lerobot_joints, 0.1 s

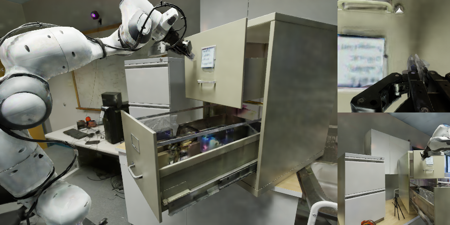R joints 5 -19 -18 -93 -18 130 13, 569 -214 645, 78 -34 -53, 40 92 0, 0. Camera -165 -553 590, 81 53 -24, 54 -84 -5
{"j1.pos": 5.3, "j2.pos": -19.4, "j3.pos": -17.8, "j4.pos": -92.7, "j5.pos": -17.7, "j6.pos": 130.4, "j7.pos": 13.3, "grip.pos": 0}

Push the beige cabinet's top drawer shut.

{"j1.pos": 6.4, "j2.pos": -14.5, "j3.pos": -20.8, "j4.pos": -87.2, "j5.pos": -13.8, "j6.pos": 130.4, "j7.pos": 9.6, "grip.pos": 0}
